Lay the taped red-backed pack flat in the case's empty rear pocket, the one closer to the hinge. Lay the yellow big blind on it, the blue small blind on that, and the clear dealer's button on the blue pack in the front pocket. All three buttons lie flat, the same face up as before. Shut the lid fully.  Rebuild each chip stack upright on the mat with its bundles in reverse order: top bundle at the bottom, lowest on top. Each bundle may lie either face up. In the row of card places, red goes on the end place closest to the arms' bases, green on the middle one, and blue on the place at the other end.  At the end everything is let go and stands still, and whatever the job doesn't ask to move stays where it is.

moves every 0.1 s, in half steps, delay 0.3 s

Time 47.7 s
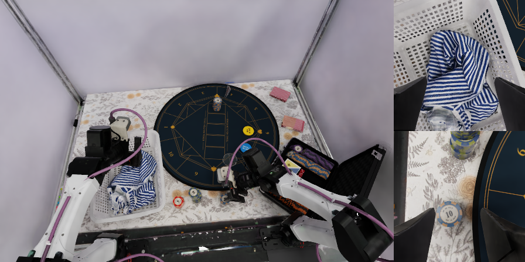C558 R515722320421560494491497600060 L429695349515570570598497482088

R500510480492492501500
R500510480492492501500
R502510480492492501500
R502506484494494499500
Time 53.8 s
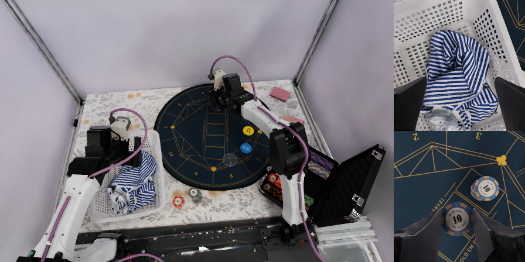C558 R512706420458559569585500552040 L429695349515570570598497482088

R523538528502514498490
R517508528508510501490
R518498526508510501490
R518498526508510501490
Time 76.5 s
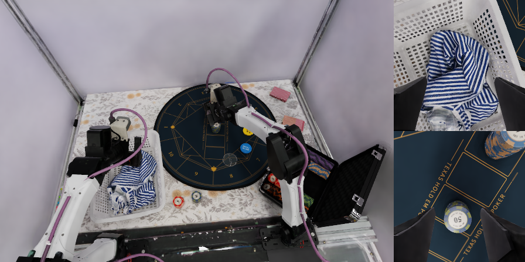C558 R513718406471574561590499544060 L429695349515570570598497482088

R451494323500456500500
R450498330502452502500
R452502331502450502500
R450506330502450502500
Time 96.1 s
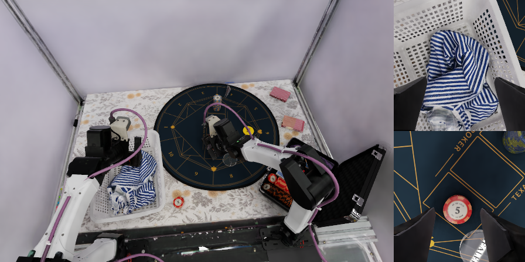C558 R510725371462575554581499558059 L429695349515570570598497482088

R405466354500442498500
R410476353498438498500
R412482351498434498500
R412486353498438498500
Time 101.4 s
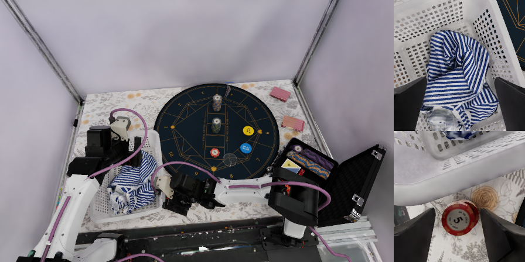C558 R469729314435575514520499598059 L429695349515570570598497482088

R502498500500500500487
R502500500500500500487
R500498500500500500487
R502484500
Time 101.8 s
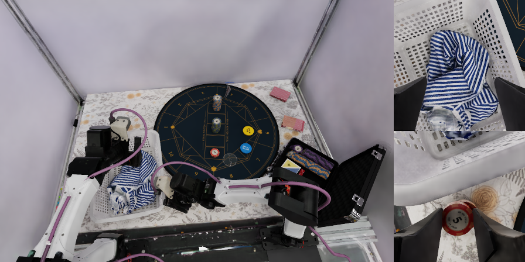C558 R469729314435575514520499598040 L429695349515570570598497482088

R502470502
R525452535500510500490
R546432567500518500490
R570426611500536502490
R587428645502550504490
R596446656502558502490
R602462654500564500490
R604476653500566500490
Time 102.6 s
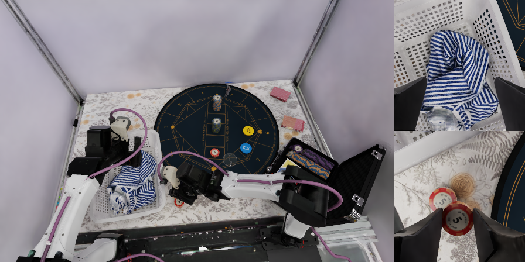C558 R477724324438576521531499595040 L429695349515570570598497482088

R604478655500568502490
R598480656502562504490
R591486657504556504490
R563516623504538502490
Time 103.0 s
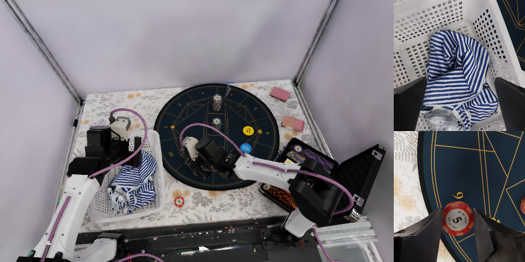C558 R492721345447576537556499583040 L429695349515570570598497482088

R536542586504524502490
R508540547506510503490
R491530527506504505490
R492512517506502505490
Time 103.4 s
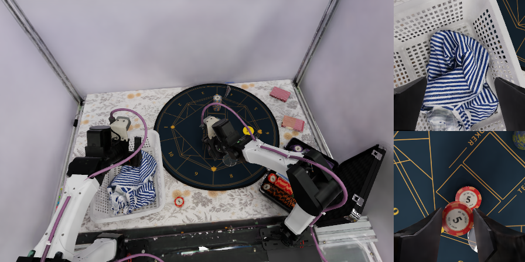C558 R509722366461577551579500561040 L429695349515570570598497482088

R492502517506502505490
R495498514506502503490
R497500512
R499502510
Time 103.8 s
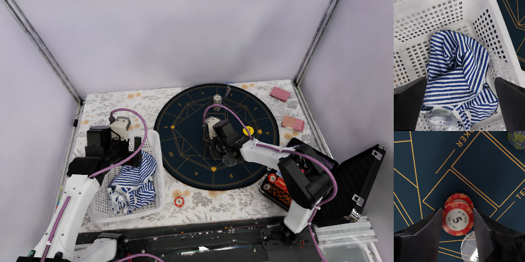C558 R511729370463577552581499558040 L429695349515570570598497482088

R501502510
R499502508
R499500506
hold
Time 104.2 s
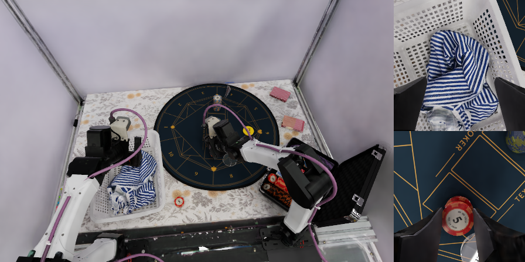C558 R510728371462575554582499558040 L429695349515570570598497482088

hold
hold
R500498502500500502521
R500498502500500502521
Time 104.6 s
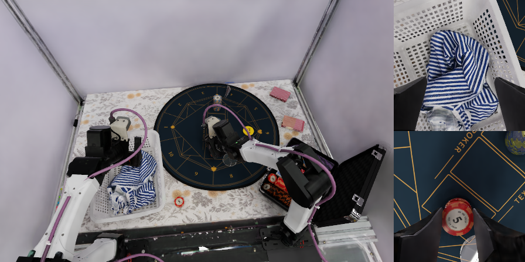C558 R510729372463575554582499558040 L429695349515570570598497482088

R498498502500500502518
R500498500
R500484498
R500468498
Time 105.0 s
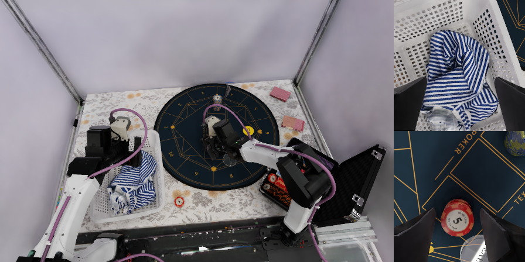C558 R510728372462575555582499557059 L429695349515570570598497482088

R500444498
R500420500
R478418474502492502500
R461426442502484502500
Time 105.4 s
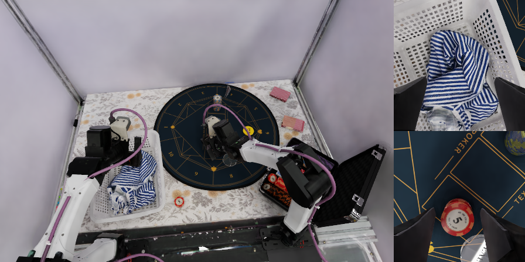C558 R510728372463575554582499557060 L429695349515570570598497482088

R435450397500468500500
R414468365498456498500
R410484349498446498500
R416496343498440496500
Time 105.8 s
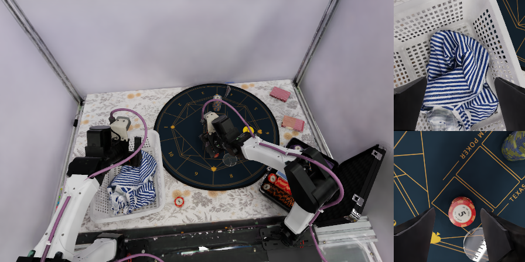C558 R507720369460574554580499560060 L429695349515570570598497482088

R420506344499436494500
R418506346498432496500
R418508348500432496500
R420514350500434496500
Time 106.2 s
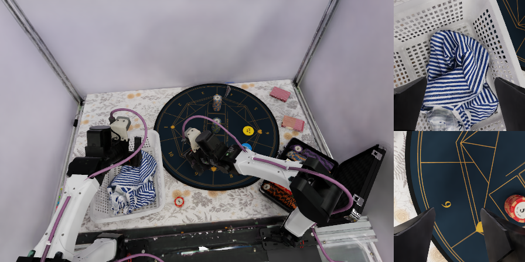C558 R490717349448574542562499578060 L429695349515570570598497482088

R430526371500446496500
R436534393500458498500
R456530438502472500500
R469522469504482504500
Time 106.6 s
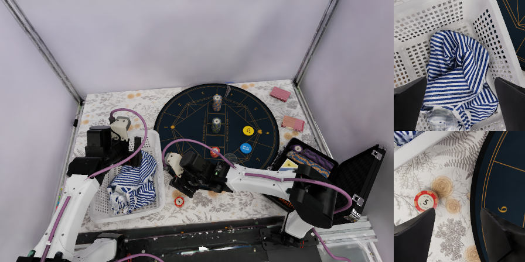C558 R477718326438575524535499594060 L429695349515570570598497482088

R481506490503490506500
R488502495502492504500
R495504491502492502500
R499506490500492500500
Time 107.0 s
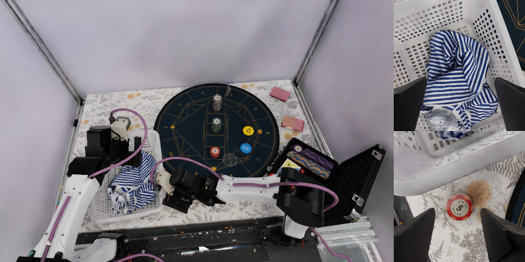C558 R471724316437576516523499597060 L429695349515570570598497482088

R501506490500492498500
R503508490500492498500
R505508490500492498500
R505508492500494498500
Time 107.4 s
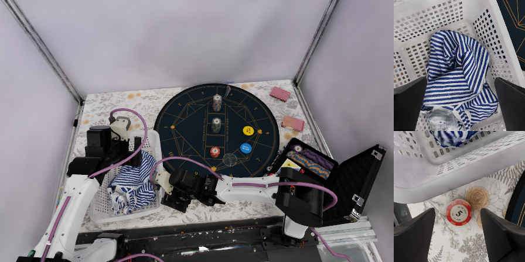C558 R469724316435574516523499597060 L429695349515570570598497482088

R505506494
hold
hold
hold
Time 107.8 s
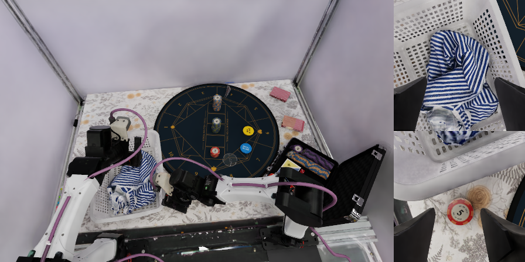C558 R469724315435575515521499598060 L429695349515570570598497482088

R502510504
R503520506
R503538508
R501550506
R497542508
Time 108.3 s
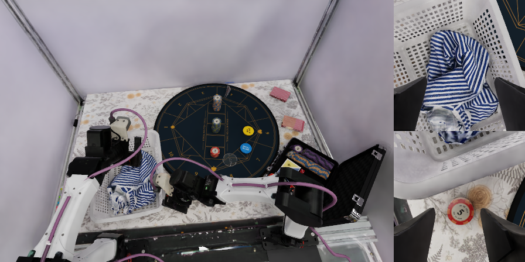C558 R470725315435575514520499598060 L429695349515570570598497482088

R495528510
R491506511501502506500
R489494511501502506500
R493494509
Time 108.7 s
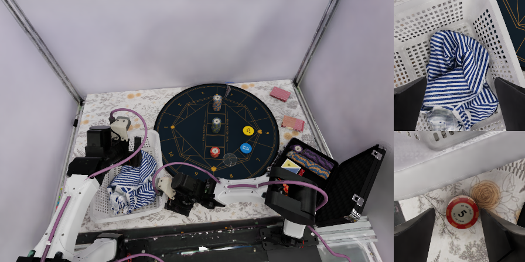C558 R471733314437577513519499598060 L429695349515570570598497482088

R495496510
R497496510
R497496508
R497496508
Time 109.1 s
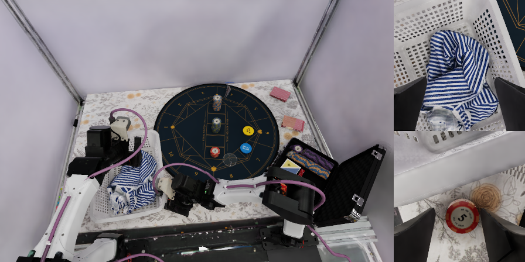C558 R471734315436576513519499598060 L429695349515570570598497482088

R497496506
R498496504
R496496502
R496496502
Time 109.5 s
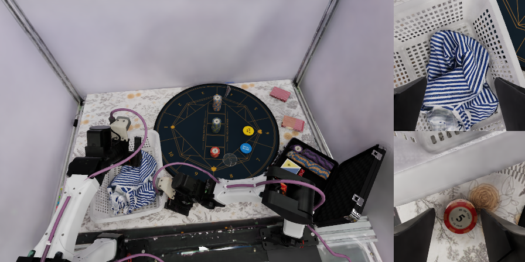C558 R471734315436575513519499598060 L429695349515570570598497482088

R496496502
R496496502
R496496502
R496496502
R496496502
R496496502
R496496502
R498496500500500502466
R498496500500500502466
R500498500500500502476
R500498500500500502487
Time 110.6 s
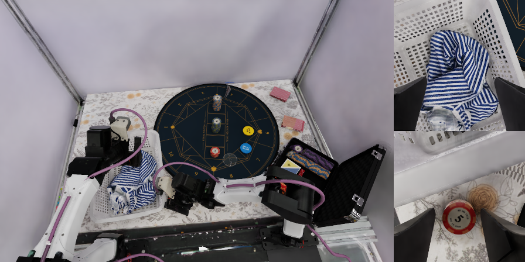C558 R470734316436575513519499598060 L429695349515570570598497482088

R500498500500500502487
R500498500500500502487
R500484500
R502470500
R521448530500510500490
R543426558500518500490
R569412603502536502490
R588412629502548502490
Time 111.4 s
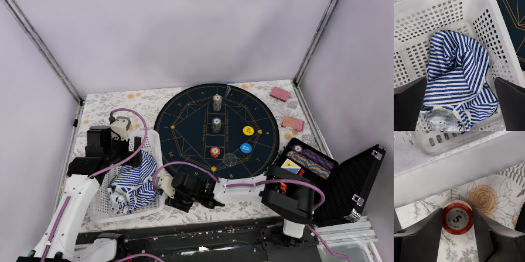C558 R470734316436575513520499598040 L429695349515570570598497482088

R601430638500560500490
R609448639498566496490
R613460637496570496490
R613462639498570496490
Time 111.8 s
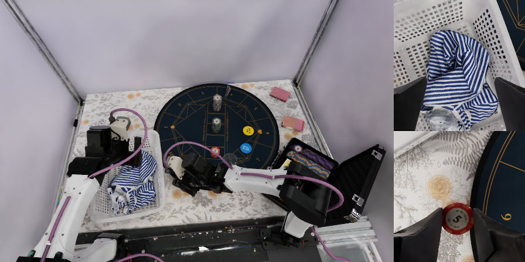C558 R480723332437574525537499593040 L429695349515570570598497482088

R611468639500566498490
R607476639500558498490
R579512600500542498490
R554552563498528496490
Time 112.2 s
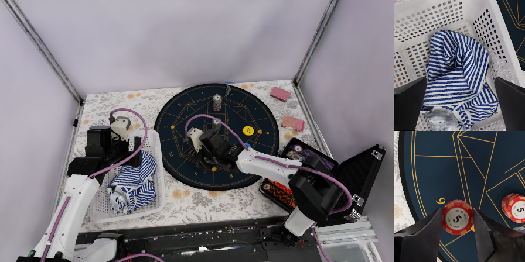C558 R497718355450575544566500575040 L429695349515570570598497482088

R524566520497514494490
R508558501498506496490
R505536494
R502520496
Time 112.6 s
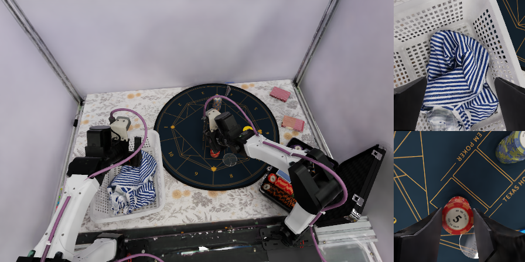C558 R510717372460574555581500559040 L429695349515570570598497482088

R502512496
R505514494
R507516493
R507518491496504496490
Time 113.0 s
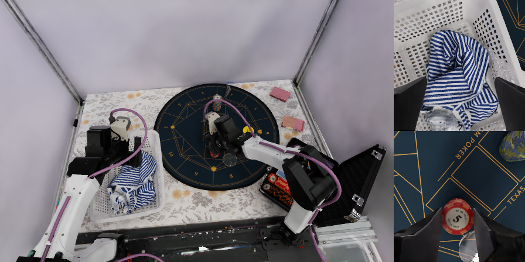C558 R510723373460574554581500559040 L429695349515570570598497482088

R509516493496504496490
R507512495
R503508494
R500504496
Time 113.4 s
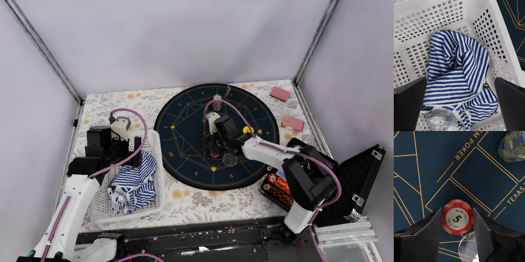C558 R510723373461574555581500558040 L429695349515570570598497482088

R498502496
hold
hold
hold
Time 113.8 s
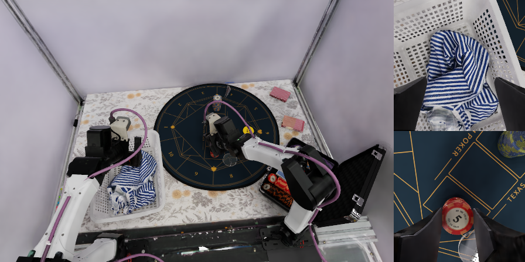C558 R511724372463575555582499557040 L429695349515570570598497482088

R502500498500500500521
R500500498500500500521
R500500498500500500518
hold
R502484500
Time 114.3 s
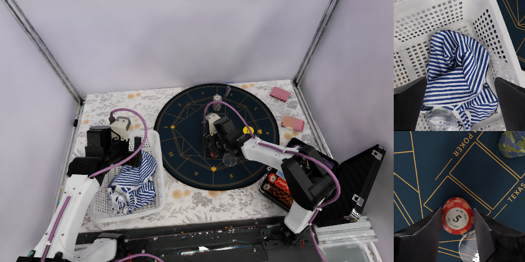C558 R510724372463575555582499557050 L429695349515570570598497482088

R502466500
R502444500
R500420502
R528412521504496502500
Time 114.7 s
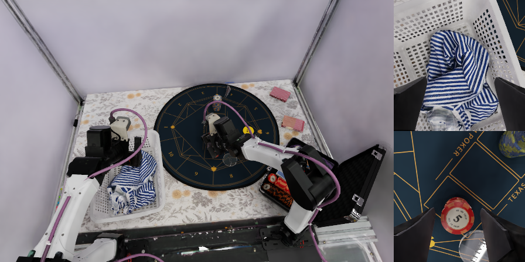C558 R510724372463575555582499557060 L429695349515570570598497482088

R561420536506494505500
R608444548504486502500
R641464558502480498500
R649474558502470498507
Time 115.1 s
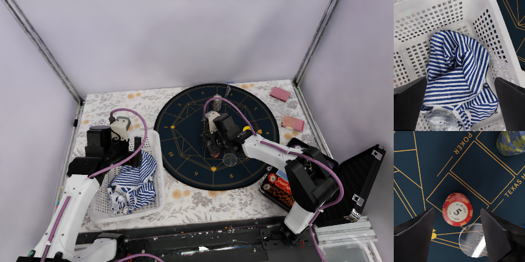C558 R512719372464576553582499557060 L429695349515570570598497482088

R644474554504460498507
R633472555504452500515
R631482557504448500510
R632496551500446498515
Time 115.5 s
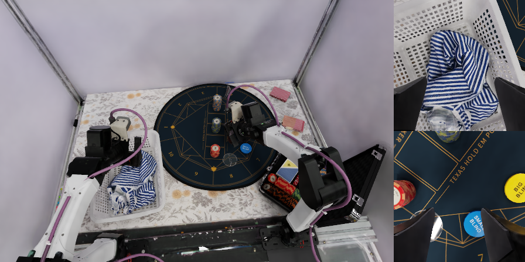C558 R536717382465578552583499556063 L429695349515570570598497482088

R633504543498446500509
R631504541498446500510
R629502540498446502505
R625504534498450504500
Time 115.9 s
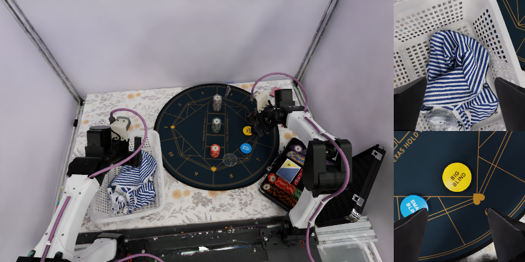C558 R558716392461578549576497565077 L429695349515570570598497482088

R620506528496454504500
R601510514495460508500
R584510506495464508500
R553510493493470511500
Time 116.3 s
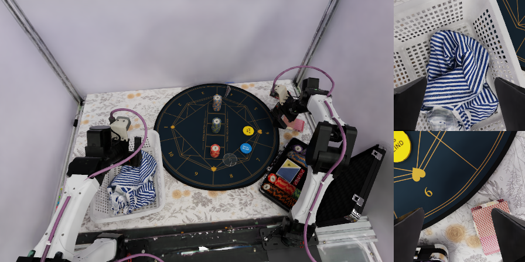C558 R586719405456580541562494578087 L429695349515570570598497482088

R531510487493476513500
R506512478493482513500
R494516477494486516500
R488506477497490514500
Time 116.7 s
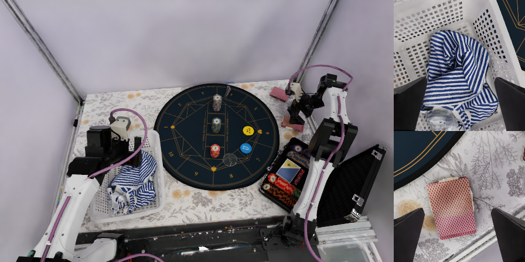C558 R603723412454582535552493585087 L429695349515570570598497482088

R487498485499492514500
R487496485499494514500
R489496485499496514500
R489494487499496514500
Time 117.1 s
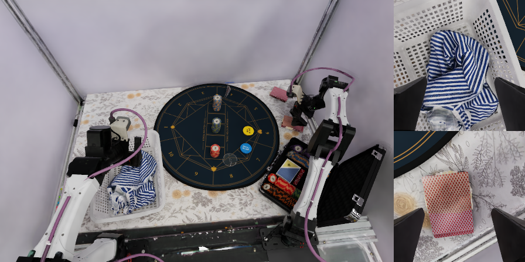C558 R605726411452582531548494588087 L429695349515570570598497482088

R489494485499498514500
R489496487499498512500
R493496491499498510500
R493498493497498506500
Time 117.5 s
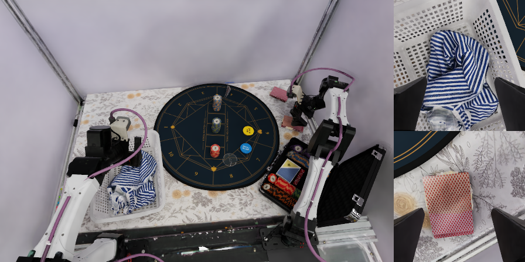C558 R605726411451581531547495588087 L429695349515570570598497482088

R492498495
hold
R501496506
R501494508
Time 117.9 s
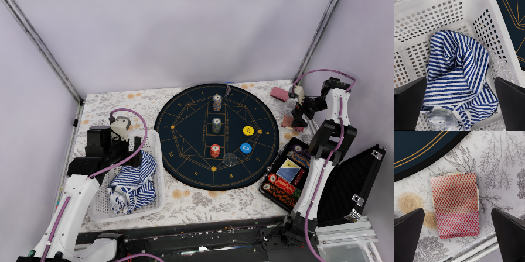C558 R604725409447579529546498589087 L429695349515570570598497482088

R501496506
hold
hold
hold
